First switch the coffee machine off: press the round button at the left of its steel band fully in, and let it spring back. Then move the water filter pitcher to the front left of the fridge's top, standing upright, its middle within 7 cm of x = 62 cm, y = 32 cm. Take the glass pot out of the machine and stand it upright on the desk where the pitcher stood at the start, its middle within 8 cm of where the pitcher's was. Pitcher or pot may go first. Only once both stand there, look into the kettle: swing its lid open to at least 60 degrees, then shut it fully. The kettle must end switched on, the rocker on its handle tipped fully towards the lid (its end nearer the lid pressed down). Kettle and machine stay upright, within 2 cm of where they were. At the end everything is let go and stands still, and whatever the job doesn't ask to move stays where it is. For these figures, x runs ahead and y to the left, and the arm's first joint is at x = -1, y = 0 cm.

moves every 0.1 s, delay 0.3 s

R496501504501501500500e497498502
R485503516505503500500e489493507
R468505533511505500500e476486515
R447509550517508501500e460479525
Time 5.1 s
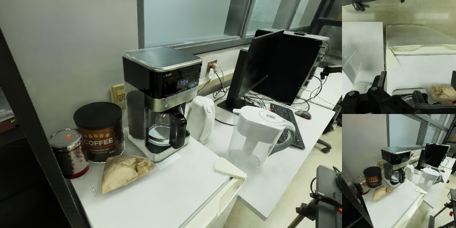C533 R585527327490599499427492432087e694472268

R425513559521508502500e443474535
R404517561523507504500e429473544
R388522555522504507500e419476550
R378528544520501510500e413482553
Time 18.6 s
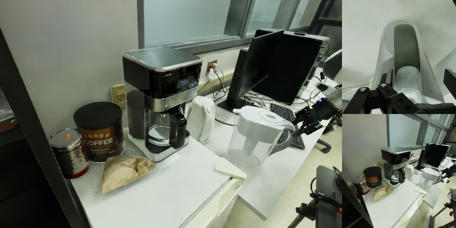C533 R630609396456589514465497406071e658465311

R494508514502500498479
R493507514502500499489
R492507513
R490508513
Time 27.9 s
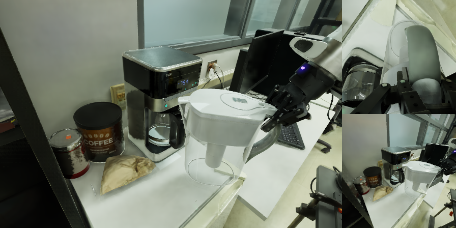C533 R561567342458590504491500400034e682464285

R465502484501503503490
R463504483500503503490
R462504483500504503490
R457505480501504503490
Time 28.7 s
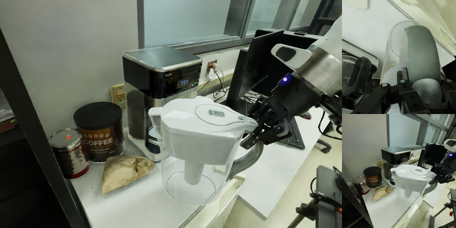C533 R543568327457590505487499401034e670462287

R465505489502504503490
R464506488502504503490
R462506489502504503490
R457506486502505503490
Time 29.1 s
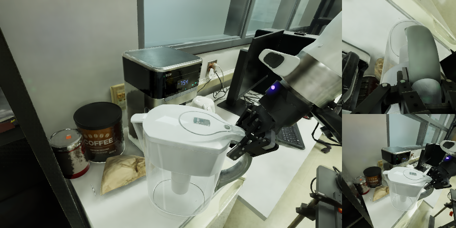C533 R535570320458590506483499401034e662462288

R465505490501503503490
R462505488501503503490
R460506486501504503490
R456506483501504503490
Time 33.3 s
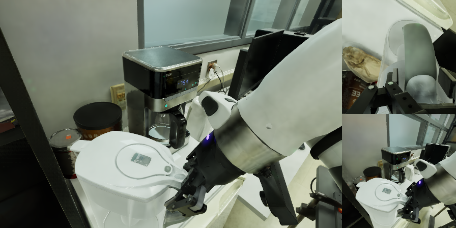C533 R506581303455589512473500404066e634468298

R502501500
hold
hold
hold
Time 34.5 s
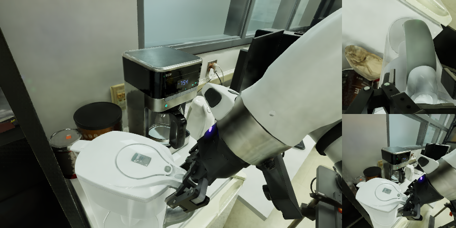C533 R507575304454588512471498404065e638466295

R527475528502508498522
R526486535501510498519
R524495543501512499510
R522500546500514499500
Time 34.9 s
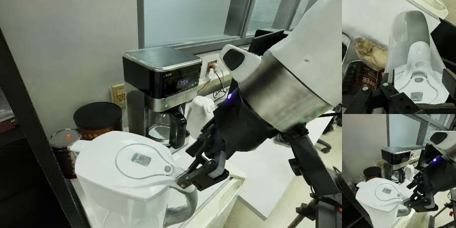C533 R511563306455588515468499405077e647464291

R520503547501515499500
R517505549501515500500
R514506549501515500500
R511506545501513500500
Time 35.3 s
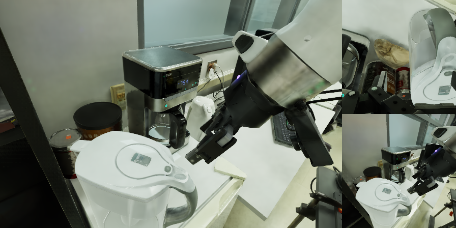C533 R516562319457588521456499410087e651463291

R506509545501512501500
R501513545501512501500
R498513539501510501500
R492514540500510501500
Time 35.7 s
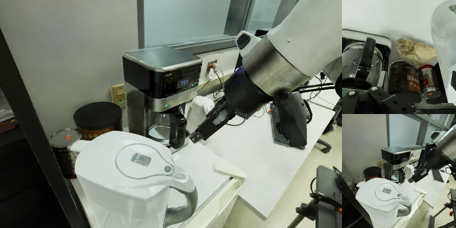C533 R521563333460587528443500418087e650463293

R488514542500510501500
R486512538500508502500
R486514541500508502500
R486514541500508502500
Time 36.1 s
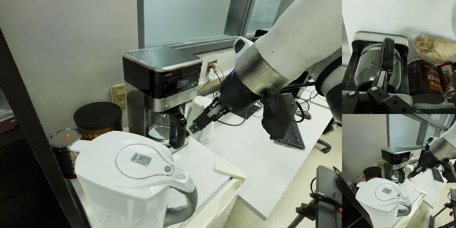C533 R522567345463587533434501425087e647464296

R486513539500508502500
R487509529500506501500
R487507525500505501500
R488506522500504501500
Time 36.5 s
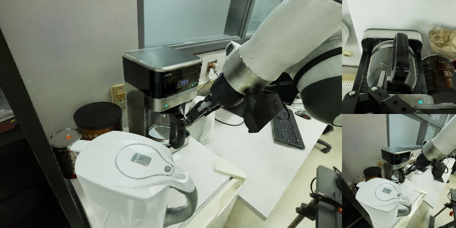C533 R521572356466586537428501431087e642465301

R490505522500504501500
R491505521500503501500
R492504518500503501500
R492503516
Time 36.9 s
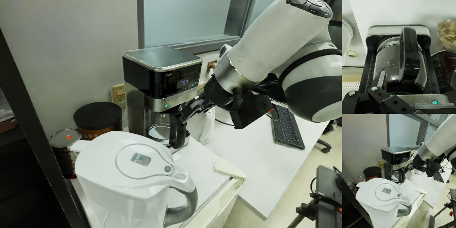C533 R520574361467586538425500434087e639467304

R492503515501502501500
R492503515501502501500
R492503515500502501500
R492502512
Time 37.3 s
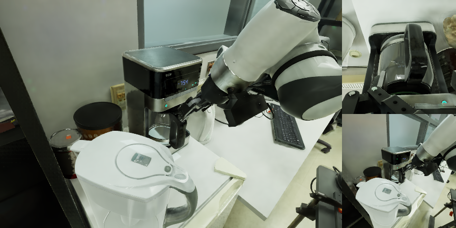C533 R519575365467586539423500436087e637468306

R492501510
R493500507
R494500506
R494500506
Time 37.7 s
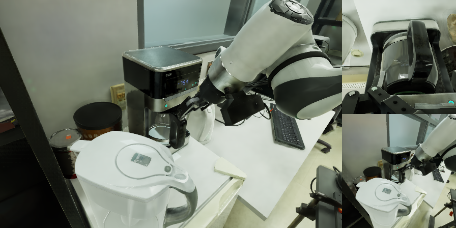C533 R519576367468586540422500438087e636469307

R494500506
R495500505
R496500503
R497500501
R498500499
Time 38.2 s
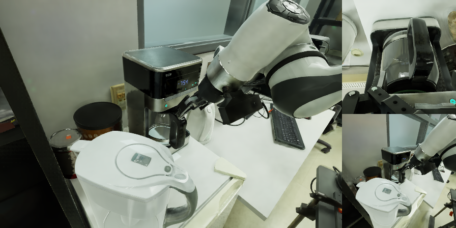C533 R518576368468586540421500438087e635469308

R500500498
R500500497
R501500498
hold
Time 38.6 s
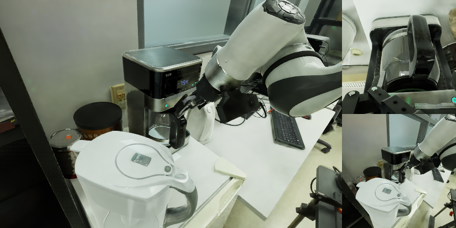C533 R517576369467586540421499438087e635469309

hold
hold
hold
hold
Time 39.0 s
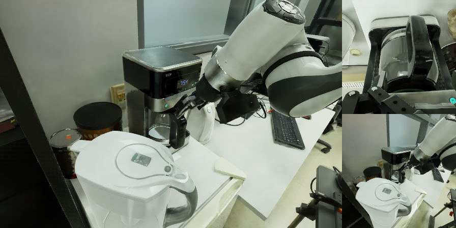C533 R517576369467586540422499438087e635469309

hold
R498508503
R494516508
R491524512
R487527516501501499500
R487521516
R486519515501502500460
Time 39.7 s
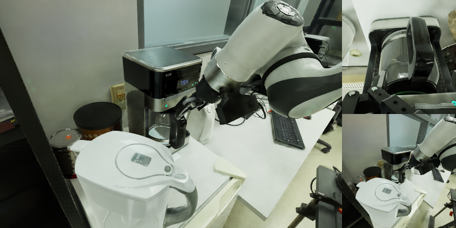C533 R517579369468586539422499437087e633470310

R486515513501502501460
R487514512502502501460
R489510510502502502469
R490509509502502501478
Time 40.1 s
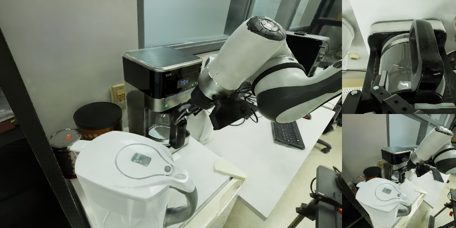C533 R515585372469587539422500437075e629473314

R491508508502502501488
R492507508
R493508509
R492508509
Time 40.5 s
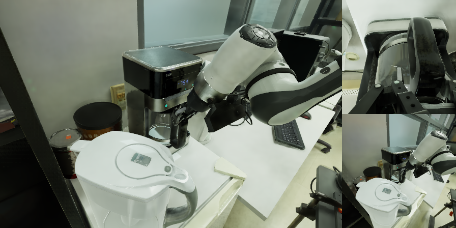C533 R513588374468587539423500437043e626475316

R492508508
R493506507
R494504505
R494502504
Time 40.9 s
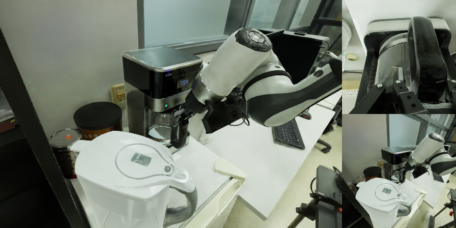C533 R512590375469587539423500437044e625476317

R495501504
R495500504
R495500504
R496500503
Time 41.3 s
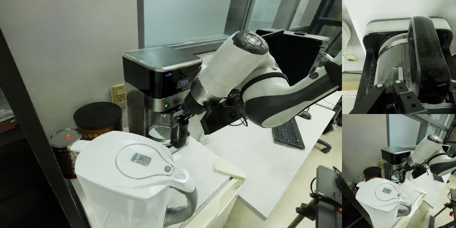C533 R512591376469587539423500437044e624477317

R497501502
hold
hold
hold
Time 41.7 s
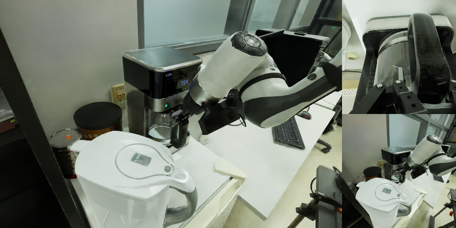C533 R511591376468586541422501438044e623478317

hold
hold
hold
hold
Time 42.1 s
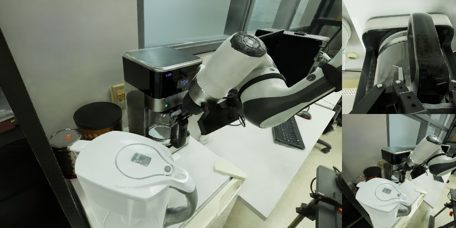C533 R510591377468586541421500438044e623478317

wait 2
R501499500500500500460
R501499500500500500460
R501499500500500500460
R501500500500500500468
R501500500500500500470
R501500500500500500470
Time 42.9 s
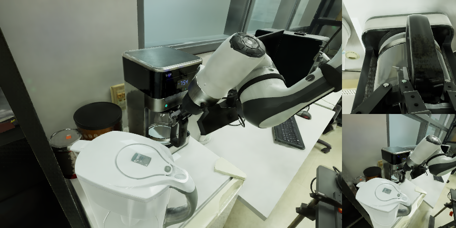C533 R510591377468586541421500438029e623478317

R501500500500500500470
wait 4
R501497499
R502495499
R502493499
R502491498
R508491492
R513491486
R519491480
R523491475
R531490467
R537490461
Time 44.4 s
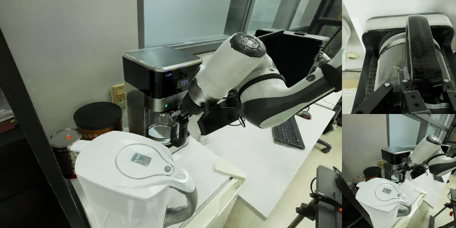C533 R511591376469586541421501438030e624477316

R534491465
R537491462
R538490461
R532489468
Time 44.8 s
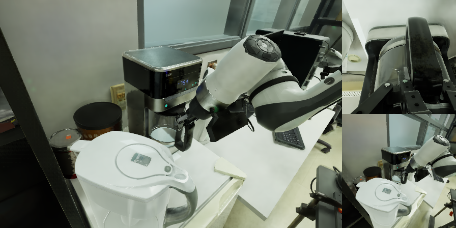C533 R517591369469586541422501438030e627474312

R533488467
R531487470
R530487471
R523486478
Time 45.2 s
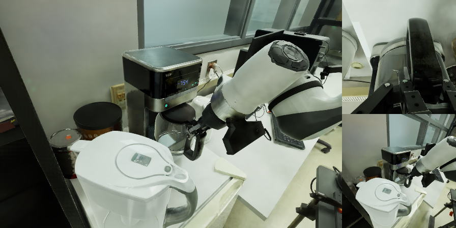C533 R525592360470586541422501438030e632470308

R521486481
R518486484
R516486485
R515486486
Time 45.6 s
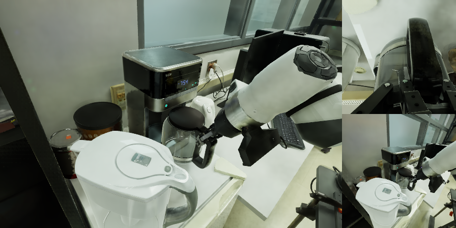C533 R531592353470586540422502438030e637468305

R513486487
R512486489
R511485490
R510484490
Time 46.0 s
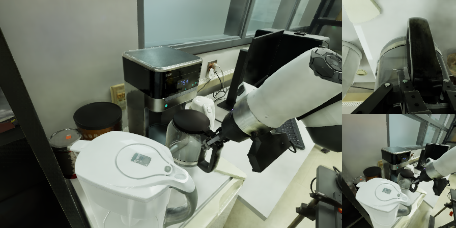C533 R535592350470587540421502438030e640467303

R507483492
R505482494501500503490
R503482496501500503490
R502483498
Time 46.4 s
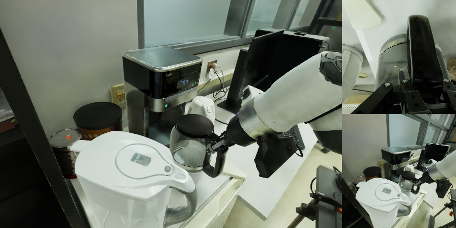C533 R537593348471587540421502438029e641466302

R501483498
R501483498
R501485498
R502489498
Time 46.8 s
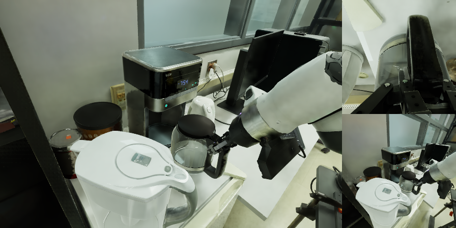C533 R538592347470587540421501438029e643465301

R502495499
hold
R500502500
R499503500
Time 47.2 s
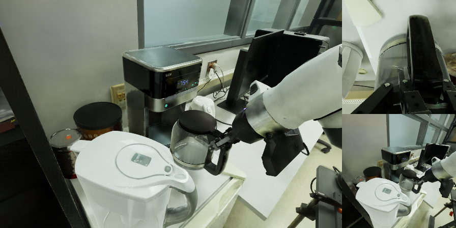C533 R538588347468585541422500438029e645465300

R498502500
R498502500
R498502500
R498502501
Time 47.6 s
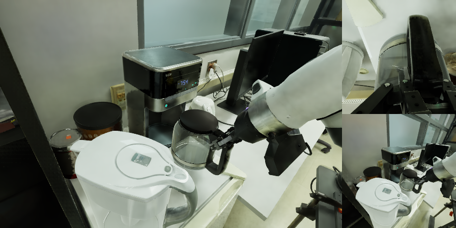C533 R538588347468586541421500438029e646464299

R498502501
R498502501
R498502501
R497501501
R497500501
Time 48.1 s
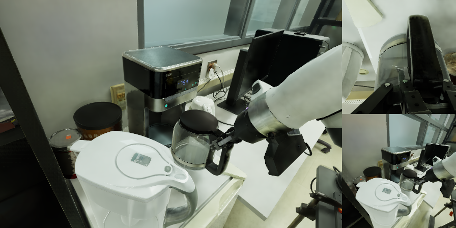C533 R538588346468586541421500439029e646464299

R497499501
R497499501
R498499501
hold
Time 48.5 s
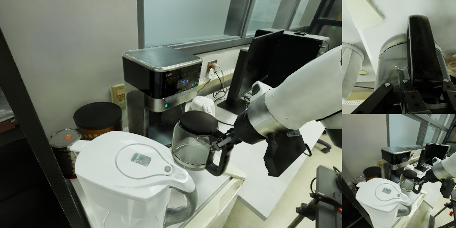C533 R538589346469586540421500438029e645465299

hold
hold
hold
R513500508500506499490
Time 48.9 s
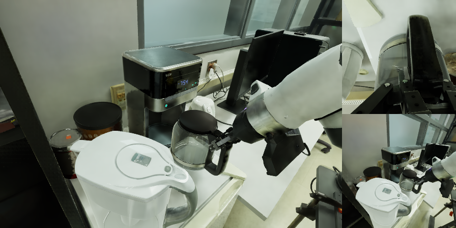C533 R538588347468586540421500439029e645465300

R526499516499513499490
R530499519499514499490
R540499523499518498490
R547497524499520498490
R546496521499519499490
R550495521500519499490
R552496522500518499490
